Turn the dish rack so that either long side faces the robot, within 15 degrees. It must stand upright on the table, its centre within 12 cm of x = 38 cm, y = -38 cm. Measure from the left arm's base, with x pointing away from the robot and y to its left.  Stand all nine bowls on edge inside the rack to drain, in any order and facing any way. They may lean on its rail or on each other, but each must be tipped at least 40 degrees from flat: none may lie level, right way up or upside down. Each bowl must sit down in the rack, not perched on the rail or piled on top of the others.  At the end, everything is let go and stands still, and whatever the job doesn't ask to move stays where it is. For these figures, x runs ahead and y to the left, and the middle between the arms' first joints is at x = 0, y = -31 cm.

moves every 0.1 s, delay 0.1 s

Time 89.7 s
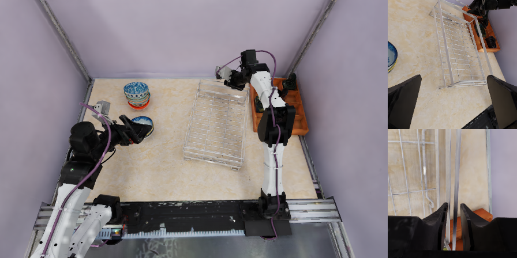C559 R553699437459578546517457589012 L456656352552521583573439470092

hold
R499499499
hold
R499499499
R499498499
R499499499
R499499499
R501498501499503500496
R503498502500507500496
R506497504500512500496
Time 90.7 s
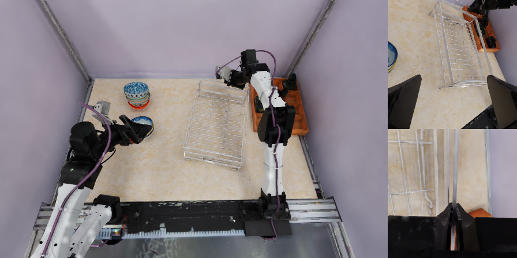C559 R553699437459579546518457589005 L456656352552521583573439470092

R510497506500517500496
R514496506501522499496
R516496506501526499496
R517496503502529499496
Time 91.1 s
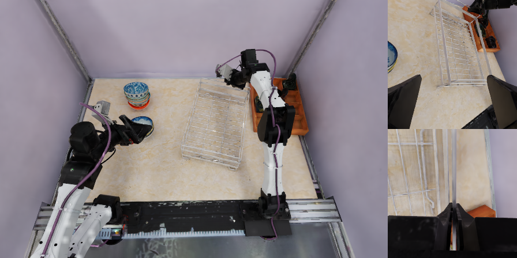C559 R555699437462579548526459587005 L456656352552521583573439470092

R517496499502531499496
R517496491501532499496
R517496484500534499496
R517496475500535499496
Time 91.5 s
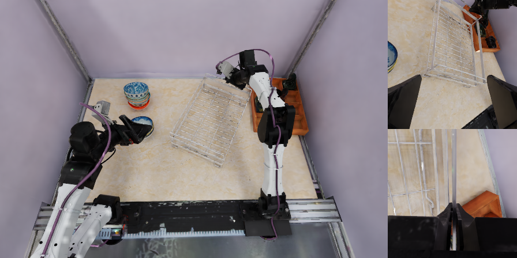C559 R558699438474579556543457580005 L456656352552521583573439470092

R516496468501536500496
R515496459501536500496
R516495454502537500496
R515495452502536499496
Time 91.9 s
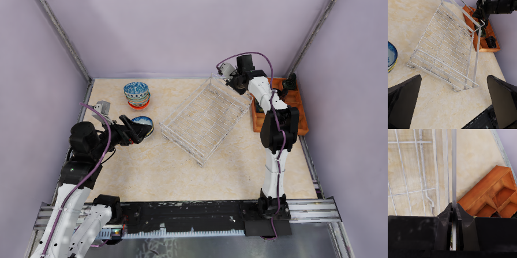C559 R561699428489580559561459567005 L456656352552521583573439470092

R515495451503535499496
R514495461504529498496
R514494460504528498496
R514494458504527498496
